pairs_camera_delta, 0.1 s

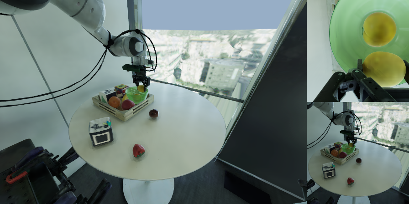R -83 -89 741, 0 88 47, -82 -27 50, 63. Camera 377, 3 -87 -50

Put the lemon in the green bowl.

position x=-1 y=+2 z=+5 rotation rx=+1.5 ry=-1.6 rz=+0.9 grip=-41
